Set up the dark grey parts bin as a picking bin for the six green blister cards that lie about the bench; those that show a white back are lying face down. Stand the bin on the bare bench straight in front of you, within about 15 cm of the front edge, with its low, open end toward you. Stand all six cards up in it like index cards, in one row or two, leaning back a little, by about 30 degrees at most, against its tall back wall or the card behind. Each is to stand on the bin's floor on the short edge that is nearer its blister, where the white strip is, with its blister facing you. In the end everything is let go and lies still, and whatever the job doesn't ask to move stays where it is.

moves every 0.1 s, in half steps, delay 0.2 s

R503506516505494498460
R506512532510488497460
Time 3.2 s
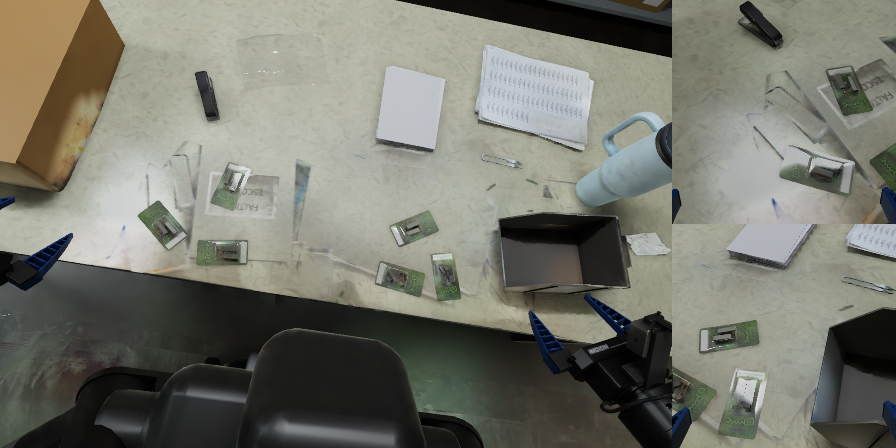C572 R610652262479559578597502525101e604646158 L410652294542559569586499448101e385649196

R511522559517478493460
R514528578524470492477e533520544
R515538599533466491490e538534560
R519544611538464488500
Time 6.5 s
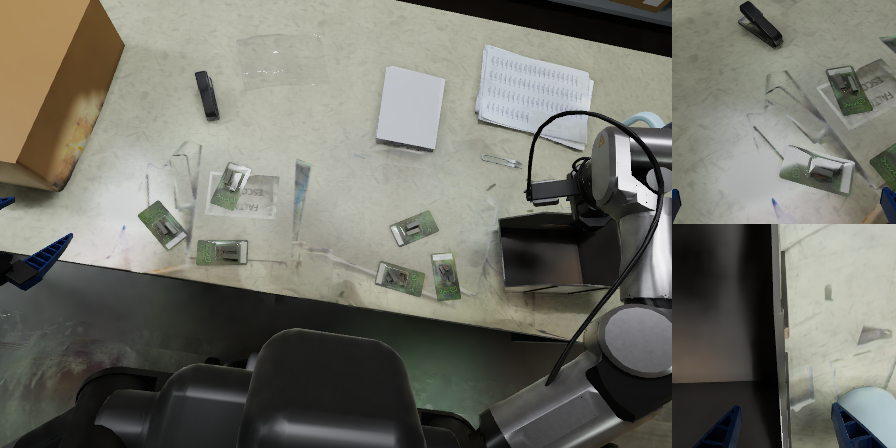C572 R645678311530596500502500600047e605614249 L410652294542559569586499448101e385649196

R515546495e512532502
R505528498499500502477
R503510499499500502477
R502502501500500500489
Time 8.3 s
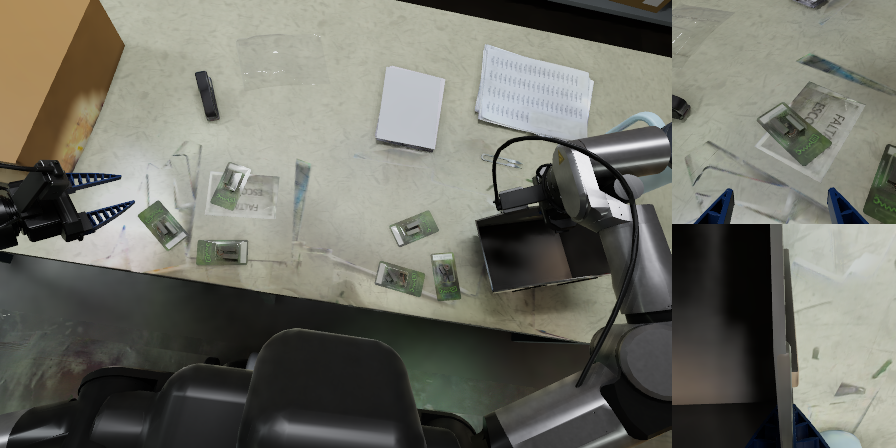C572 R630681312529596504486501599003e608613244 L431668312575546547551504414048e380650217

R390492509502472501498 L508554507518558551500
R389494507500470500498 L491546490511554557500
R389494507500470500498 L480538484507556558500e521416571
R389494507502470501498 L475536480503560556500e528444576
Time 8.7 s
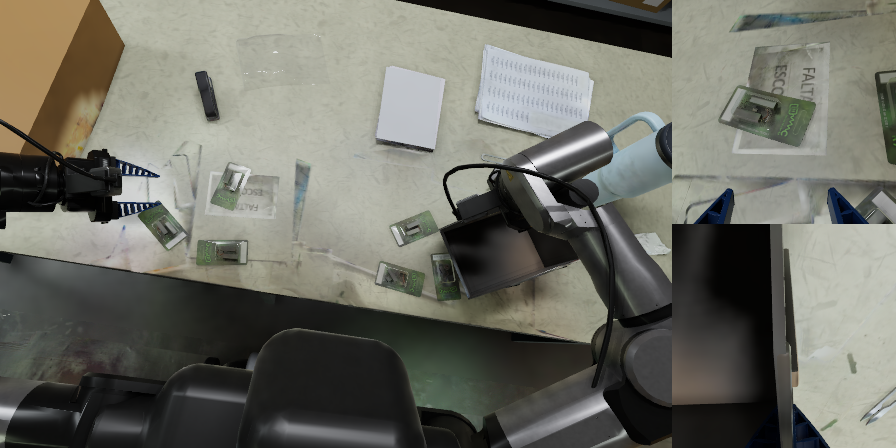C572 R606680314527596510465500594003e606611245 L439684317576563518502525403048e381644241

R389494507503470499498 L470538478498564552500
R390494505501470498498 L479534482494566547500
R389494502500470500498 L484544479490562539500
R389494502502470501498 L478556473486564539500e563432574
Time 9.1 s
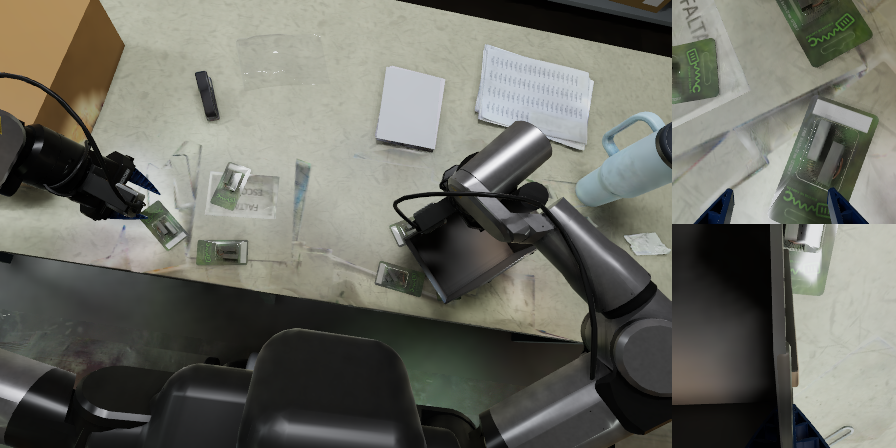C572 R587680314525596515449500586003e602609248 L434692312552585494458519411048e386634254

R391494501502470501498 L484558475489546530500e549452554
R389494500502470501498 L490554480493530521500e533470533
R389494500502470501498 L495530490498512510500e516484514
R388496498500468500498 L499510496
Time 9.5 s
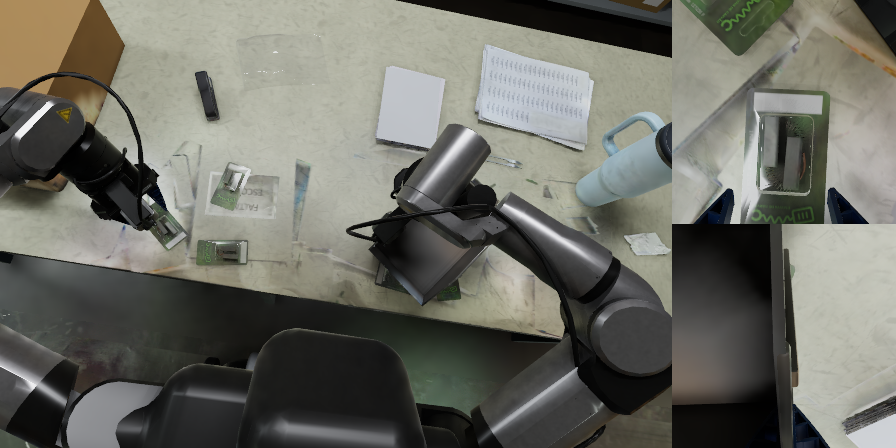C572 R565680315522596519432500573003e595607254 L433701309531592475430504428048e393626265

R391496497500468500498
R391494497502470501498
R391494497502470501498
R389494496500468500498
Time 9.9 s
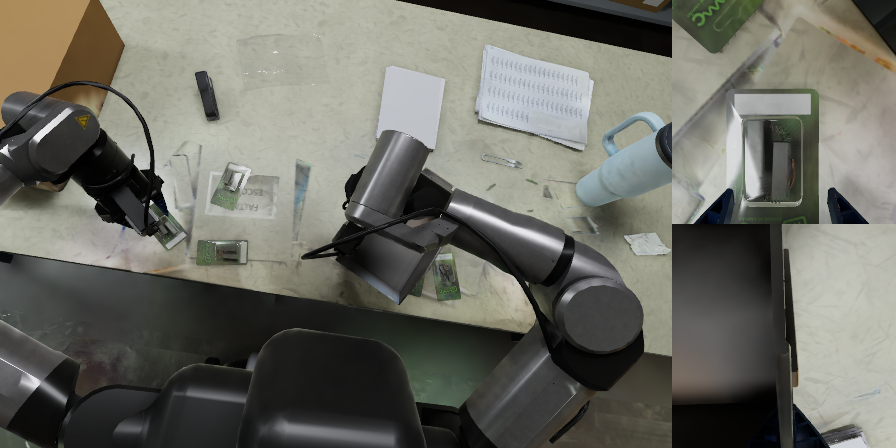C572 R543681314517596523418500557003e585606261 L433705307525593473426501432048e395624266

R389494496500468500498 Le506486502
R389494494502468501498 Le508484503
R396496492502470501498
R403498492503474499498
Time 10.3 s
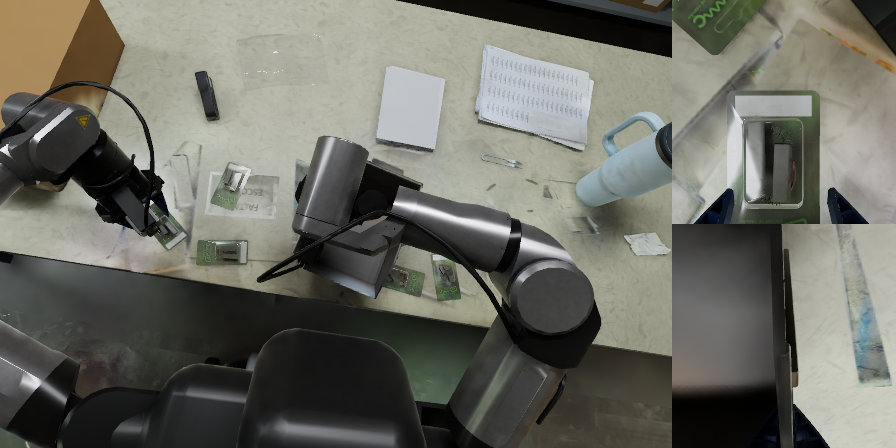C572 R519680313510596527406500535003e570606266 L433705307526593473426501432048e396623266

R427500497503480499498
R448502498502484501498e465512509
R468508501502490501498e480514508
R477520498500494500498
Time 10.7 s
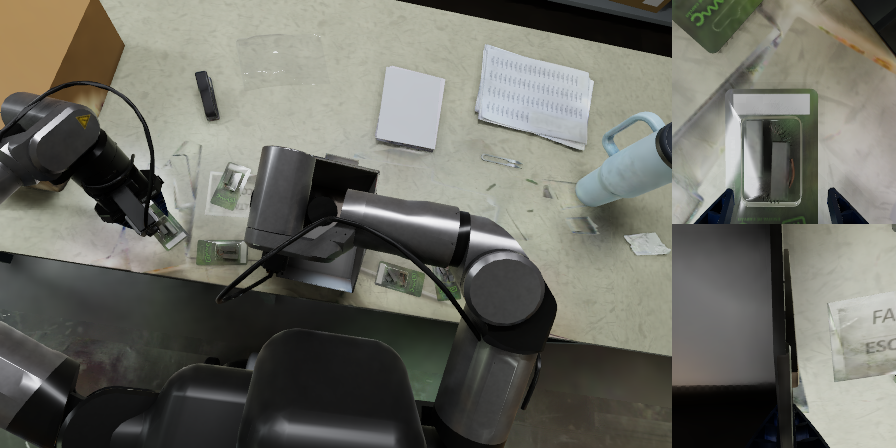C572 R501681312506596529402500519003e559607269 L433705307525593473426500432048e396623266

R489528500
R498532499 Le508486503
R503532499 Le508486503
R503530499
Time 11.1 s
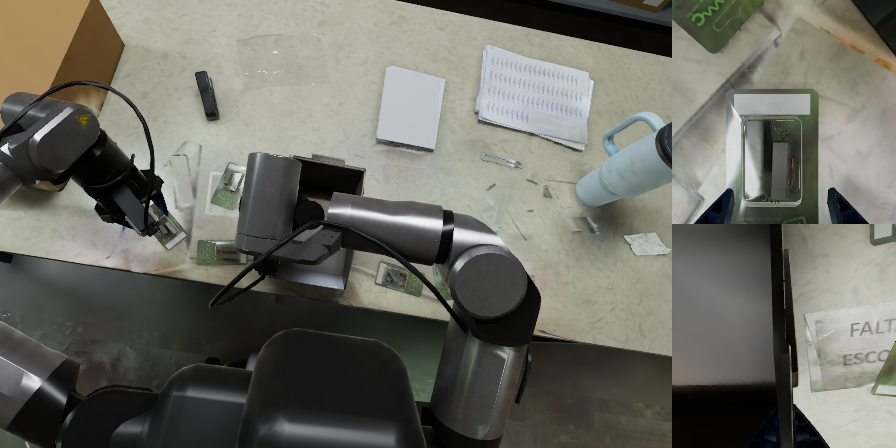C572 R497685312504595530401499515003e556609270 L433705307526593473426501432048e396622266

R502518501
R502506501
hold
hold
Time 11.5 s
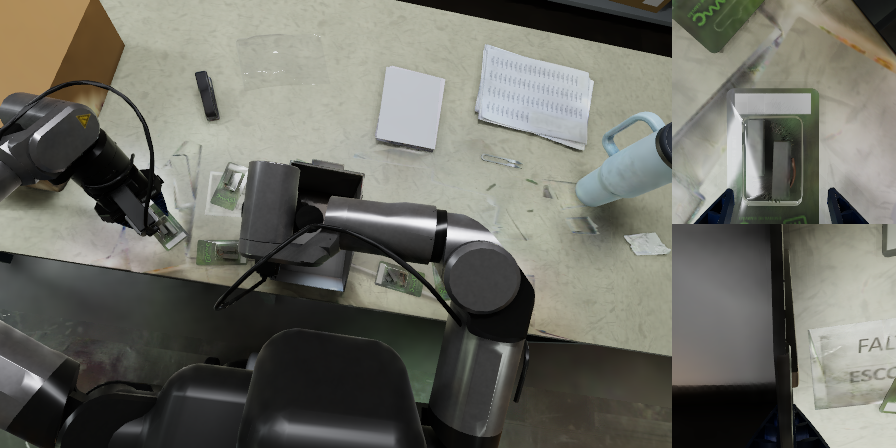C572 R497689311504596529401500515003e556611271 L433705307525593473426501432048e397621266

hold
hold
hold
R502500501500500500528 L509510499
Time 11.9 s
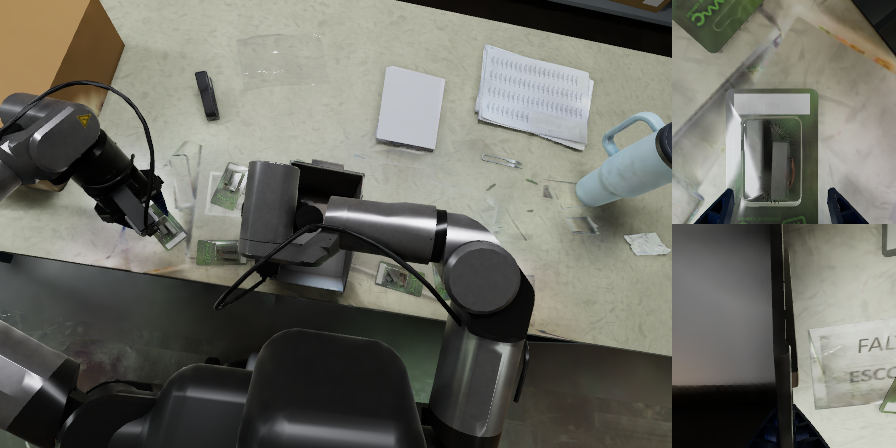C572 R497689311504596529401500515003e556611271 L433705307525593473426501432048e397620266

R500500500500500500528 L515520499500502500500
R500482494500500500521 L513524494
R500464489 L505526491
R501436492501502504500 L500516494497500501476
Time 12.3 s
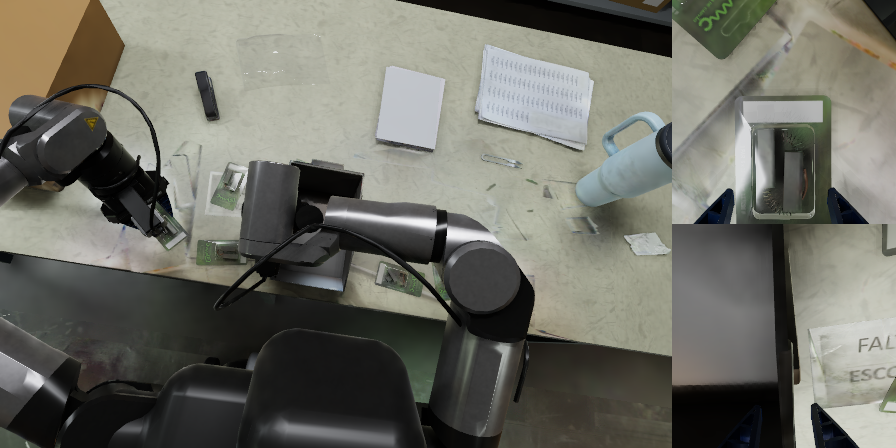C572 R498689311504596529401500515027e556611271 L435707307526593473426501433048e397621267

R506420496500504511500 L499506497497500501476
R531422532500514530517 L498502499500500500486
R553432564501522545518 L498502499500500500491
R586452569493530549510 L498482499500500500491
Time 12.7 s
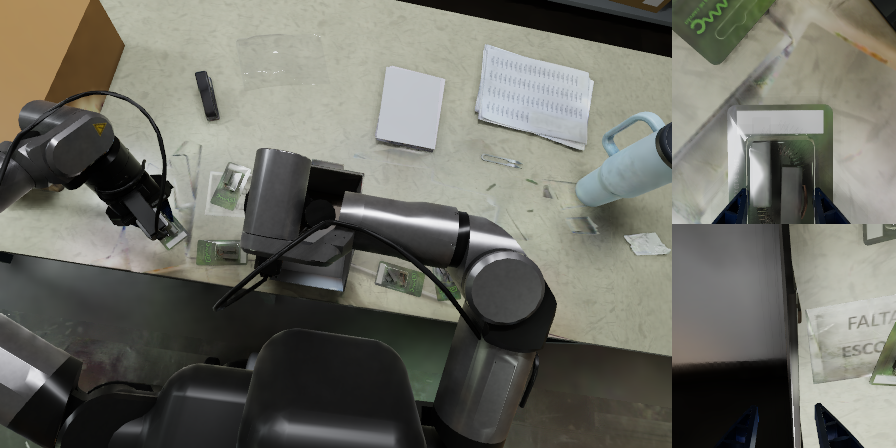C572 R499677311499596529402494518033e562607268 L436709307525593473426500433033e398622268

R600462558485530548500 L498462499500500500491
R617476542481532542500 L514426516504504499490
R625484530479532535500 L525404526508510501490
R627492518475530529500 L540388538513514500490
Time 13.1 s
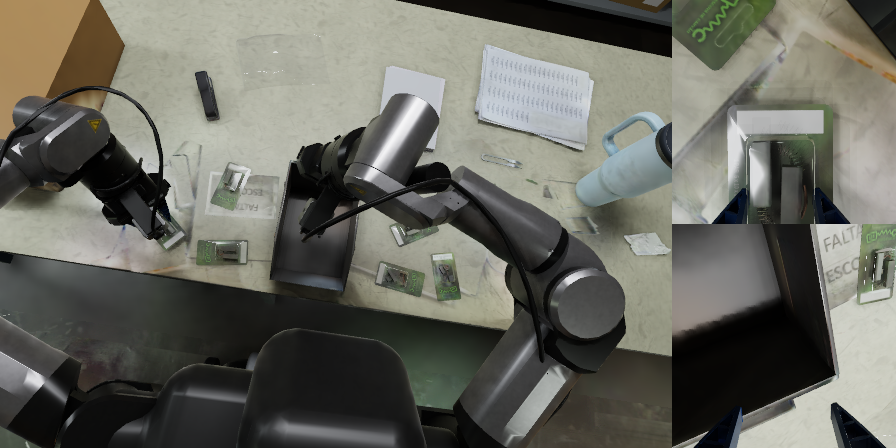C572 R516667323474593526414466537046e584610263 L435704306525593472425500434032e398620268

R630498511472530526500 L546384542513518498490
R628506504471530521500 L560390545517520500490
R628514499470528519500 L564396547522520504490
R621532488465528515500 L589418543529524502490
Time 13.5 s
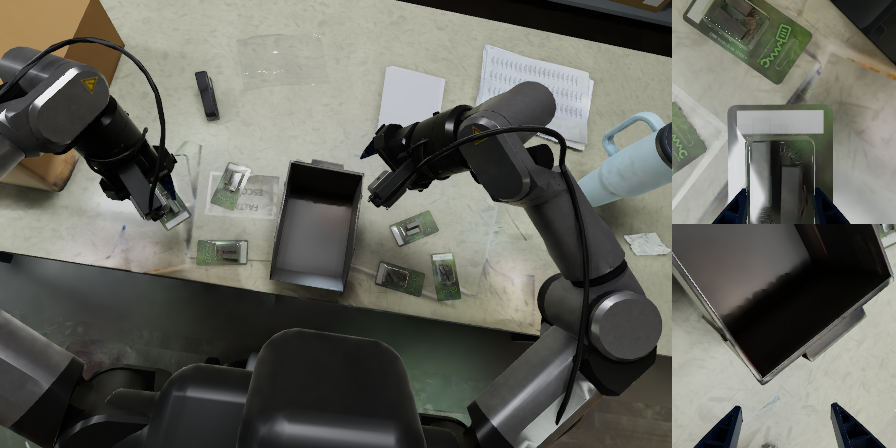C572 R541665326460590516431459560046e597616258 L444683313523594476418505443032e405610269

R618548479462530512500 L602438541533524501490
R598572465461528501500 L617460536535526502490e534494519
R586588457461528490500 L624472534537526503490e535506526
R558602446464520487500 L631488526537528503490
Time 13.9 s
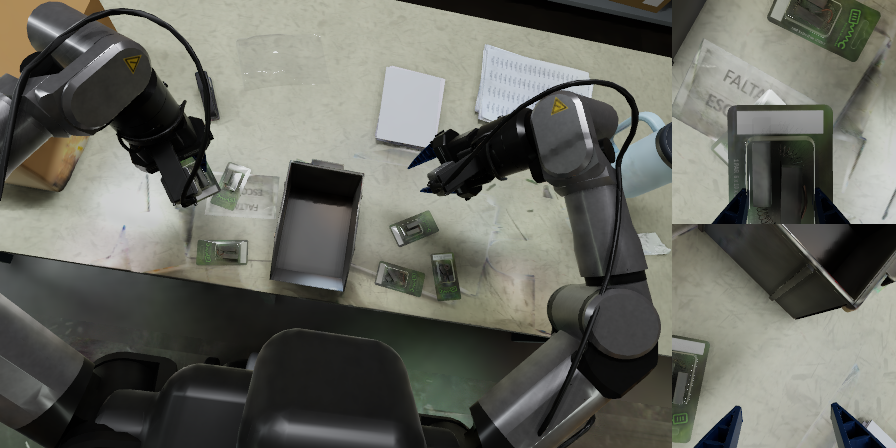C572 R564673323452588502448470580046e599617256 L462668322518598493410513458032e417600271

R537604443468516488500 L630496524538528505490
R516596450476512491500 L629500519543528509490e560504528
R505588462481508493500e520546497 L630502517547528511490e562514533
R492562476491504497500e518540496 L628512504553530513490
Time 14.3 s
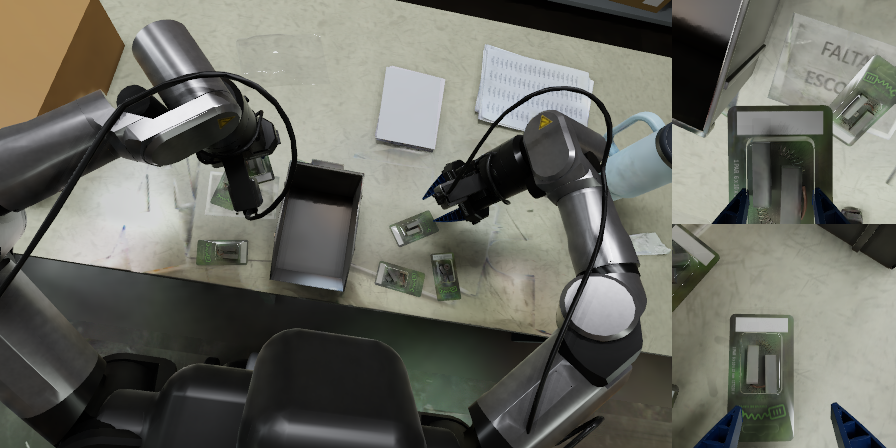C572 R574692313458590487459494591046e599619257 L487666329515597518404518479032e427599275

R480544484 L618518496562530516490
R488520493 L588520481562528518490e569508516
R495508496 L559524472557522519490e564526523
L539524474540516512490
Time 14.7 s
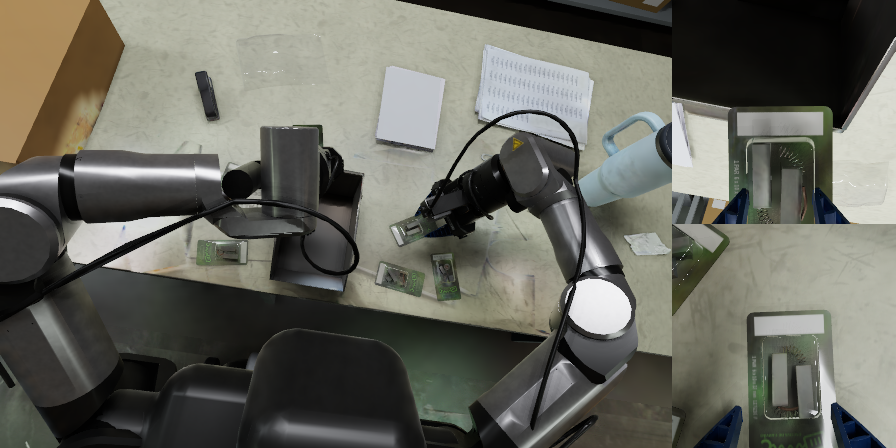C572 R573703309460590483461500592046e602625257 L509667331512586549401514501032e439598279

L527518478526512510490
L506506494513504505490
L503502497e504510506
Le498510506
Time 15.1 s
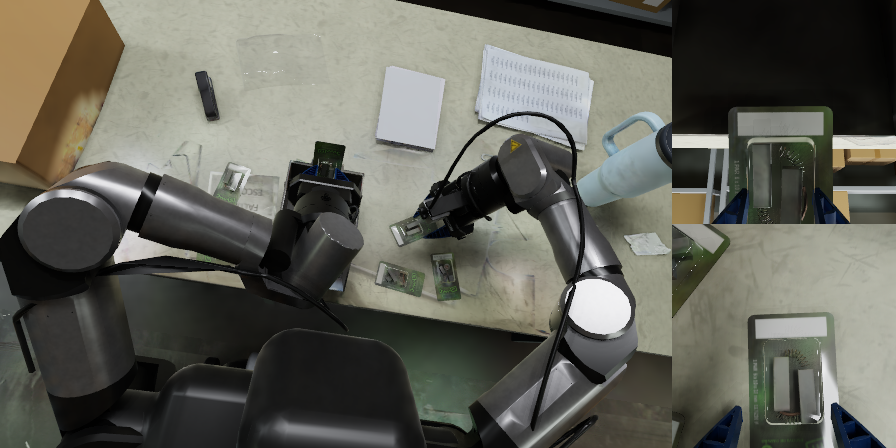C572 R573704308460590483461500592046e602625257 L518671326512568573401501515032e451602282

hold
hold
hold
R495510502 L500514494
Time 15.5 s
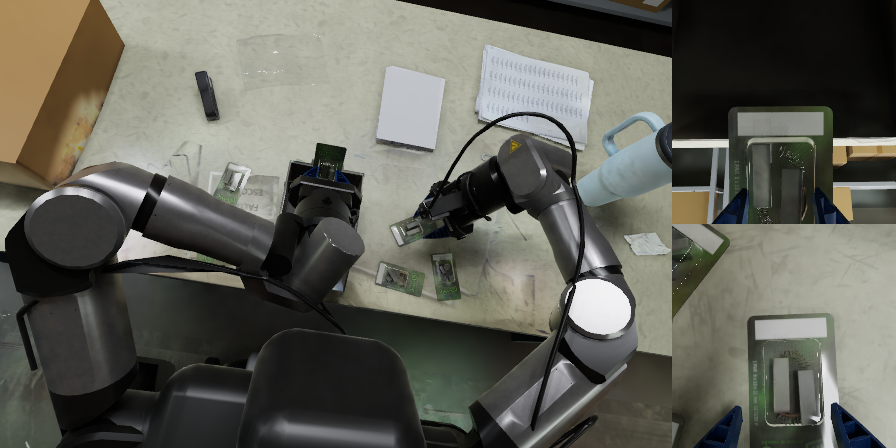C572 R573704308460590483461500592046e602625257 L519672326512567573401500516032e451603282

R488520504 L498530487501502498490
R485524501 L496566482
R487524495 L495590485
R493514495500498500477 L495592490e525554524
R499506496500498500477 L495580496e520548520
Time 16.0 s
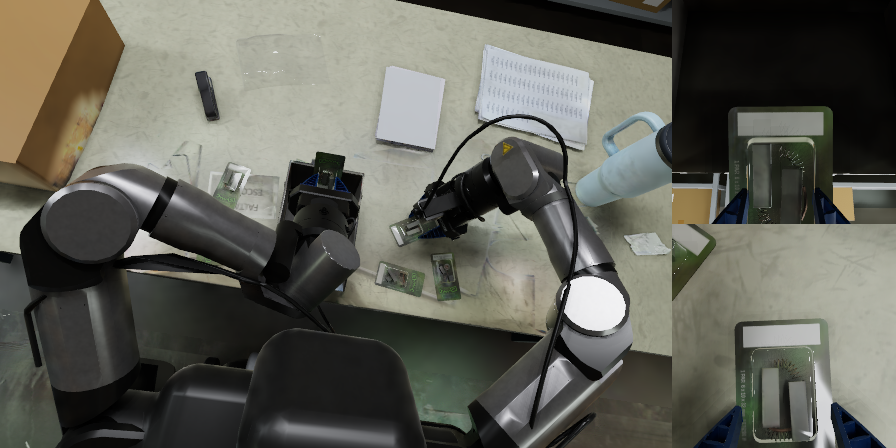C572 R571708309460590484462500592046e601627257 L519679324513566574401502516032e453606284

R503502499500500500486 L496560499
R503502499500500500492 L496542499
R500490500500500500492 L498530499
R500480500500500500492 L498528499
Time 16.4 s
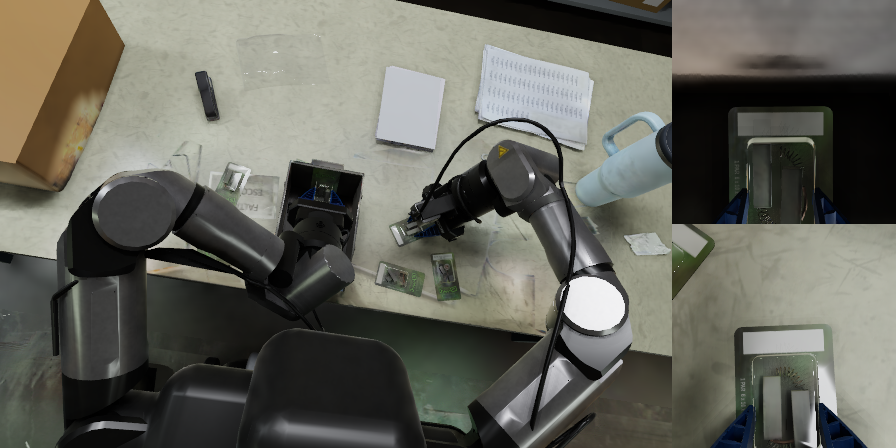C572 R570709309460590483461500592032e602627257 L518693323513566574401501517032e457614287

R496462501504498499490 L498518499500500500514
R490448503508496501490 L498508499500500500510
R478436509519492500490 L498502499500500500507e506490496
R471432511528490499490 Le506490496
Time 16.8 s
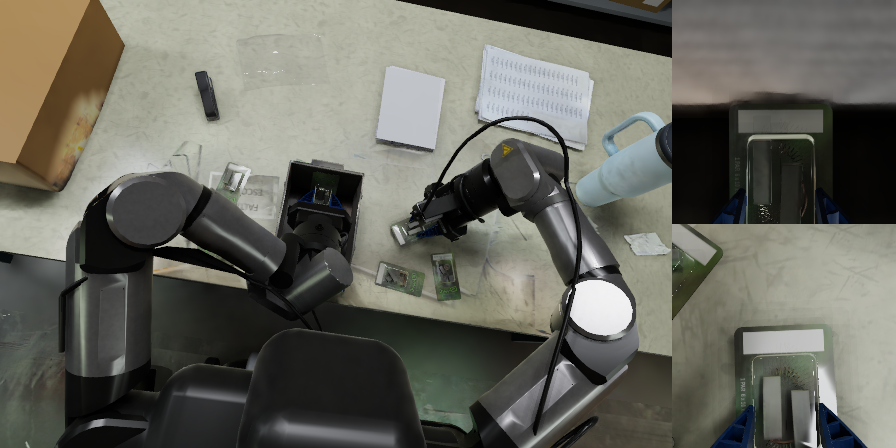C572 R570704308460590484461499592032e603624255 L518697323513566574401501517039e458617288

R459424513537486498490 L497484486
R455420513542484496490 L495472473
R451416512544482495490e525472449 L497428478
R453416513543482492490e521480454 L496396488498498495500
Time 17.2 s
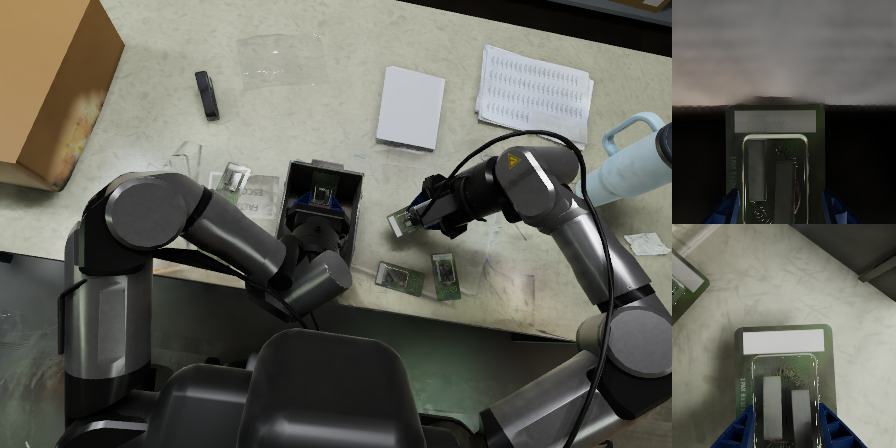C572 R564692311462592500454481587032e607617247 L517696321513567573401500517042e458614287

R448420513543482492490 L484398490485482471505
R447422513545480488490 L470422483470470449505
R442428513544478484490 L447450475461462443500e362502486
R438432514545478480490 L432468469456460444500e357518478
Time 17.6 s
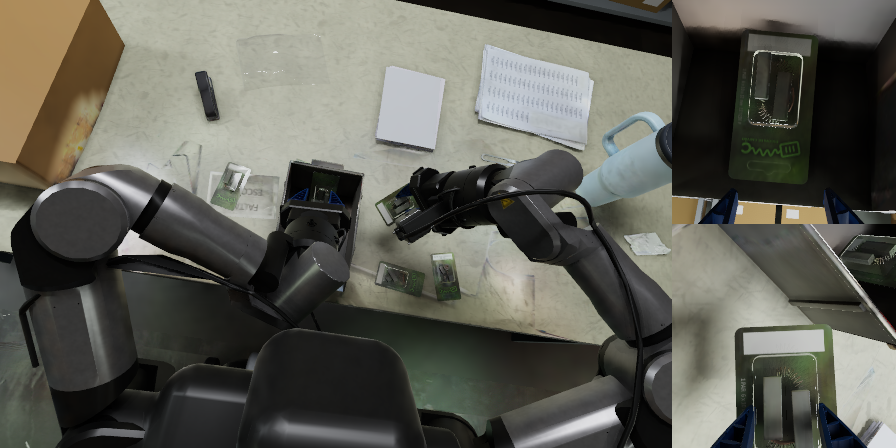C572 R555676313466591524443460571032e610612239 L514679318516571569401514508045e447606283

R436448513542478473490e488492515 L417484464453458447500
R434460512539476467490e479498535 L407488462454454450500
R428486510532476465490 L400494458453452453500
R431500509527478461490 L396498454450452456500
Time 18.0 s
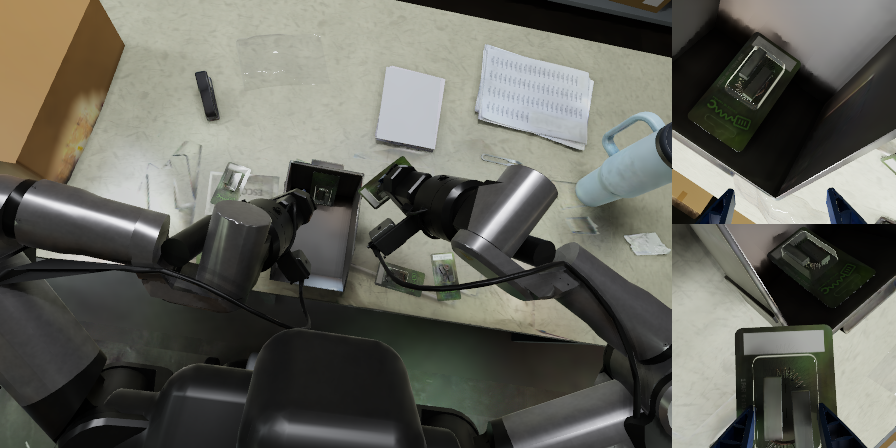C572 R545665317475585545429452551032e609608238 L502673312526581553413544476047e421607279

R431514509523478455490 L397506456447450459500
R435524510520480452490e412502585 L398514459445450463500e413524381
R442528509514484456490e409510580 L407532464444448467500
R440530506509486463490 L414550467443446469500
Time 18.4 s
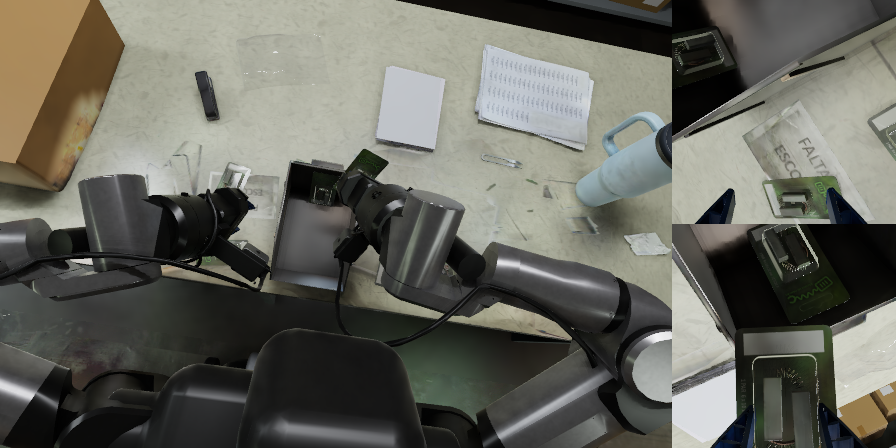C572 R532664320490579560411466530032e598605249 L481674302538587532444549433047e395611258

R457524508510488467490 L431582473443450475500
R466516507508490473490 L444602480442452479500
R479510505505494481490 L470602483453464483500
R483506505503496486490 L490594488465472490500
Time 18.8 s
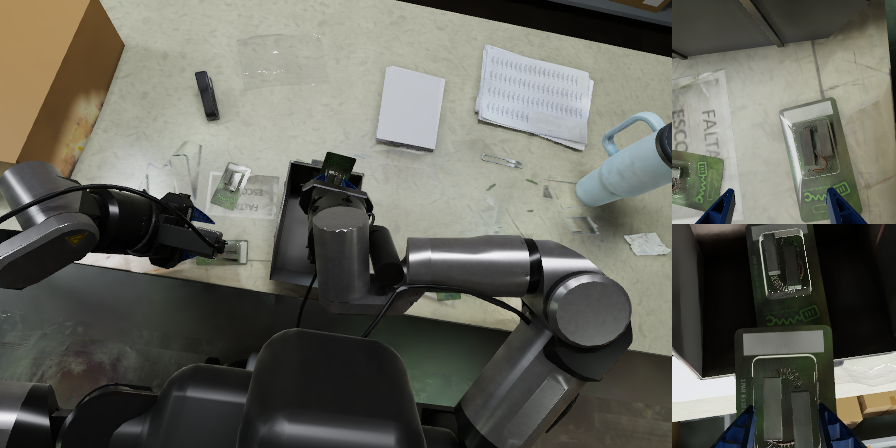C572 R521670322506574567402492518032e580606263 L463686295550586510485520403047e386614242

R492502504503498492490 L509568493482486496500
L518548498492494497500
L515522499
Re495488496 L505508498
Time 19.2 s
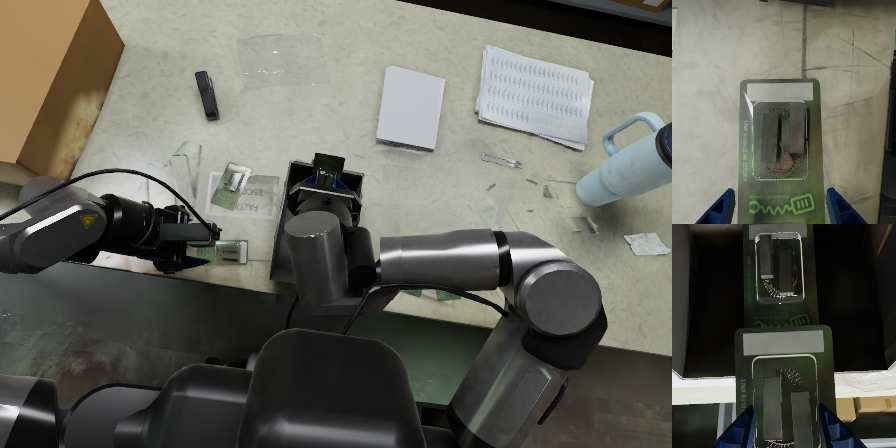C572 R518672322510572568401499515032e573606265 L461702293554584501501501400047e386617246

Re495488496
hold
hold
hold
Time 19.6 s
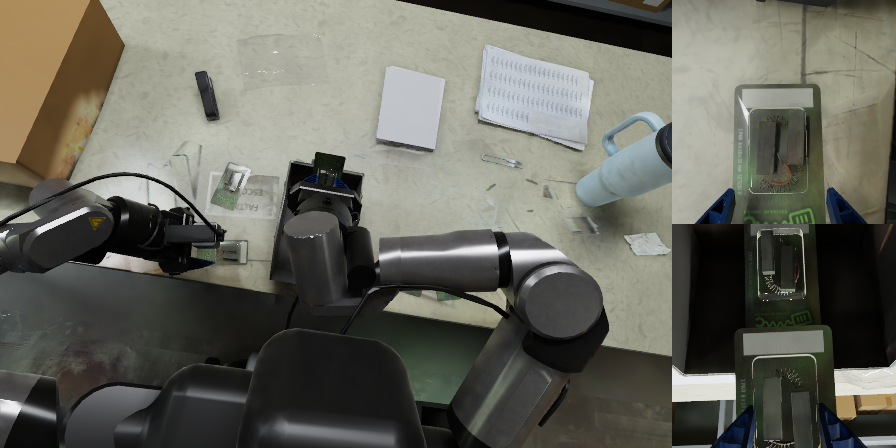C572 R518671323510572569401500515032e573604265 L462704293555584501501500400047e386618248

hold
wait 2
R498516495
R498532489502500501490
R498564489
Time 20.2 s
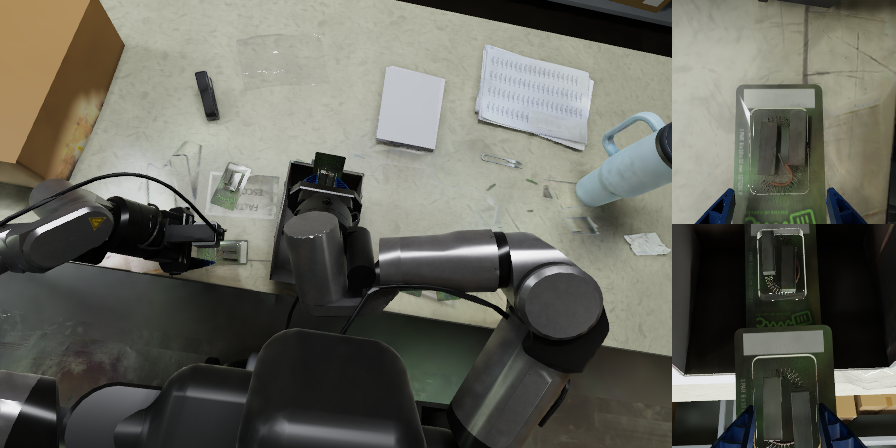C572 R518672323510572569401500515032e573605265 L462705293555584501501500400047e386618248

R500588489501500498490
R501590492 L513508500
R502580494 L523518502
R503558497 L524524498
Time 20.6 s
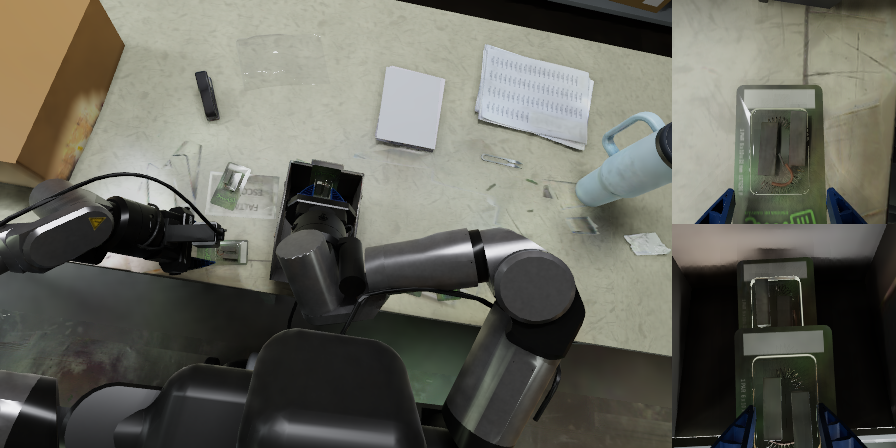C572 R517684321510570571401499515032e570610268 L463705293555584501502500400047e386619248

R503542497 L518526498
R501530498e489500502 L510516497499502502476
R501528498e487498502 L503506497499502502476
R501512503501498498514 L501502498500502500486
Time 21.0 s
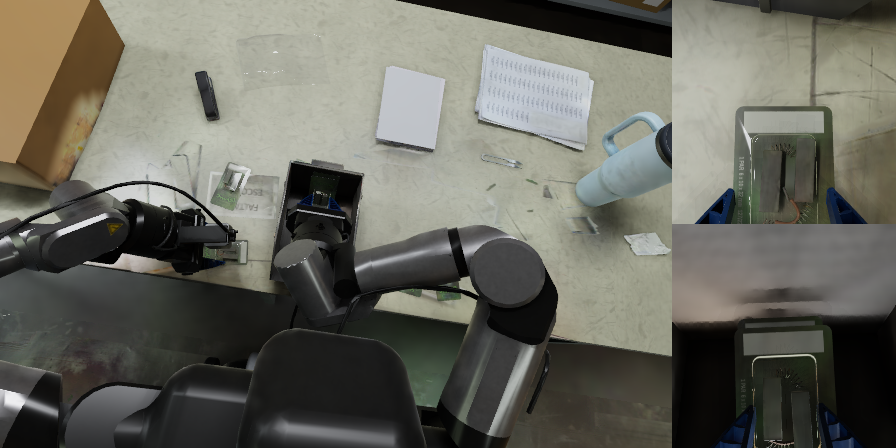C572 R517693321510570570401500515032e568615271 L467708293555584501502500400047e387620252

R501502503500500500511
R501500503502500501508 L498486499
L498472499
R500486489 L506444506509506503506
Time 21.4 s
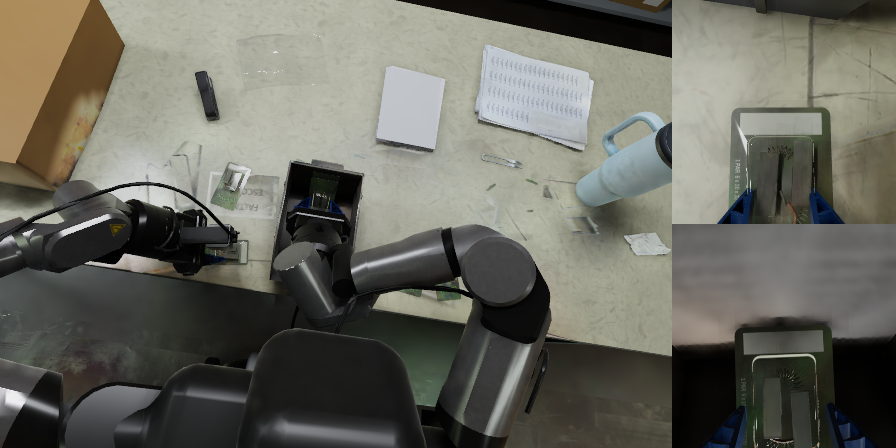C572 R517697320510571570401500515042e566615271 L467709293555584500501500400028e388620252

R500470477 L512428509516512504500
R497430480501500504500 L521410514527522508500
R501402485500502506500 L526402516533528510500
R525402479495518532505 L532392518538534512500
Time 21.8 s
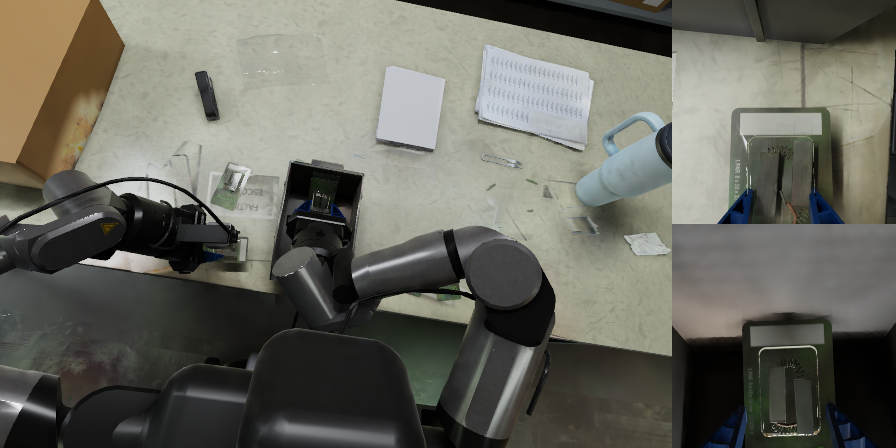C572 R517693317510571569401500515042e568612270 L468698293552585503495506400028e388617250

R549418465487530553505 L531392520539534514500
R567438456482538562500 L541398521543538518500
R568452454479542563500 L547406523544542520500
R569468455476544561500e624534409 L554426526542544524500e545494569
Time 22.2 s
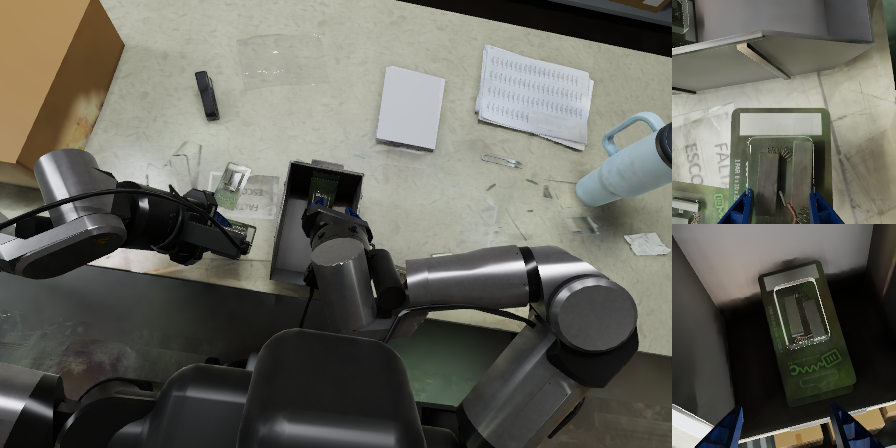C572 R524677311501578563408477530046e585605259 L474678296545588513471528409028e390614252

R571476456474544559500e611542400 L558442527544546526500e555496577
R572498454469546557500 L564466523539546527500
R572510454468546554500 L565478526539546529500
R574530454465548551500 L569494527537546533500
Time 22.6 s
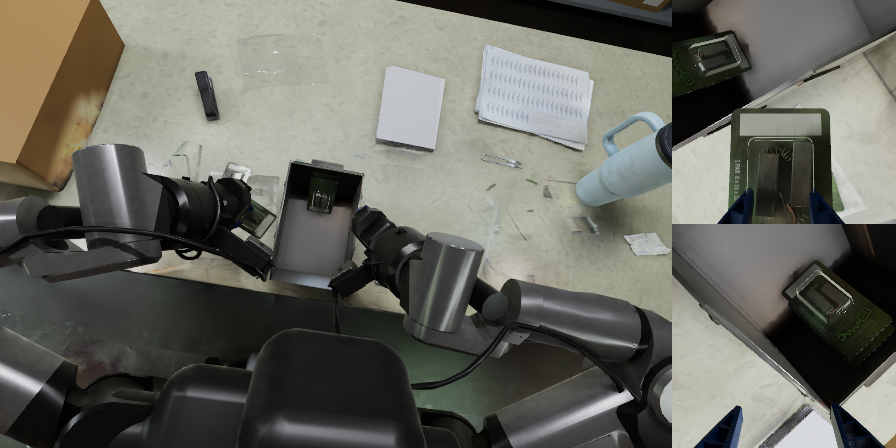C572 R537671300483586549438452562046e608610240 L484665302535590528439544434028e400611265

R576544455461548548500 L566506528536546534500
R576566453457548544500 L569518527534546536500
R578578454455550543500 L568522529531542537500e598474533
R575588453452548540500 L568524529530540541500e604472525
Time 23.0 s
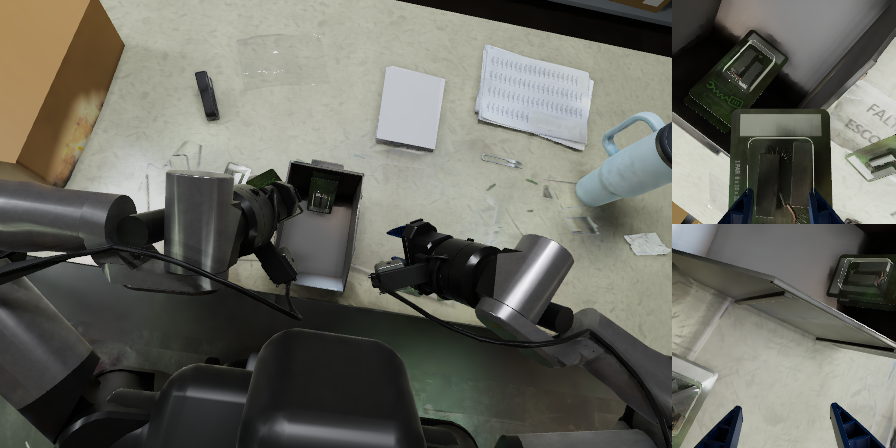C572 R551677290464587534480457588046e619615218 L497664308525587542413539471028e417609277

R570590453451546535500 L566522530529540542500
R550586463458536527500 L556520522523534536500
R534580472467528520500 L546516519519526530500
R507562486481514510500 L531510515513518522500
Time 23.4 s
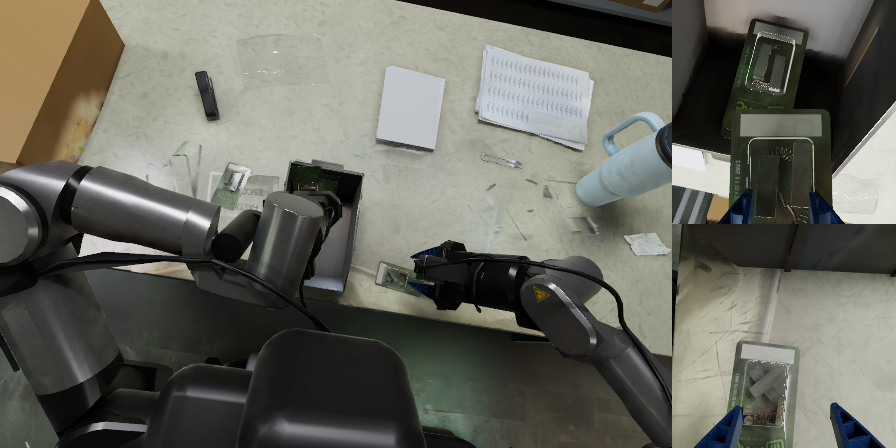C572 R563693281449584520517487598046e621617208 L511669314515583554401515504028e437605283

R491546495492504504500 L522508510508512513500e534486493
R489522500 L508502507504506506500e514484490
R497510497 L503498503
R501504498
